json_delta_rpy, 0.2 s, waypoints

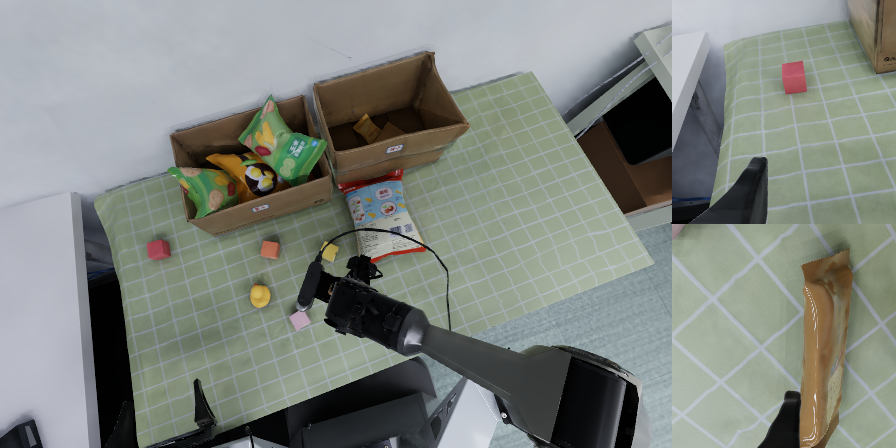R 267 -43 103, 12 -12 -98, 81 -56 17, 72. L 174 314 179, 93 8 -36, 1 -98 -18, 100. Camera 236 3 763, 25 -7 -97, -26 -97 0

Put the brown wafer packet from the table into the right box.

{"right": {"position": {"x": 0.6, "y": 1.9, "z": -1.6}, "rotation": {"roll": 0.3, "pitch": -0.2, "yaw": 0.1}, "grip": 0.72}, "left": {"position": {"x": 0.0, "y": 0.0, "z": 0.1}}}
